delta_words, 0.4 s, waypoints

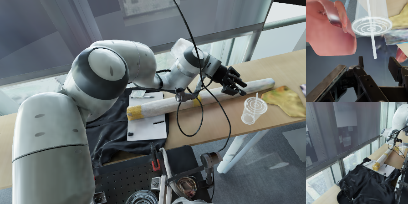R 308 618 500, 80 51 -31, 36 1 93, 45. Camera 829, -10 79 60, 99 12 0

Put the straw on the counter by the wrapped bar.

R right 57 down 34 near 15 tipnear 4 cw 1 tipleft 1 open 1
